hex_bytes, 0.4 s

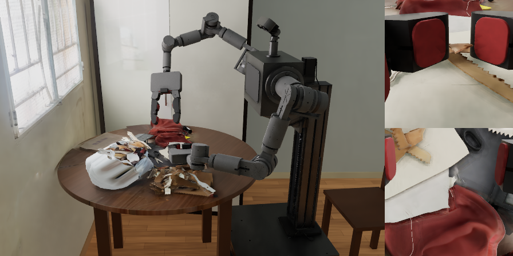R -151 716 2074, -1 84 -55, -97 12 20, 106. L -64 815 1941, -19 20 96, 98 6 18, 2. Camera 880, 0 34 94, 100 0 0

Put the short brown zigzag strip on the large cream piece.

8008008008008008000007E57E880580C8198016E1
